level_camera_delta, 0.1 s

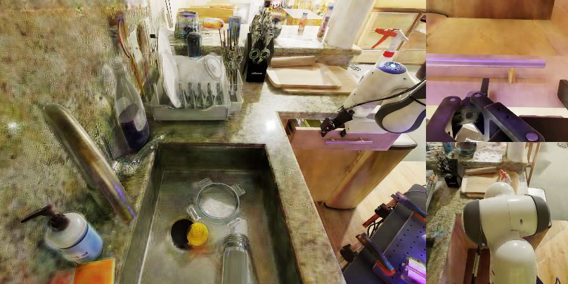R 524 568 666, 0 97 24, -100 0 0, 80. Camera 662, 2 68 73, 100 -2 0

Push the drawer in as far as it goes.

R501497496500501500509
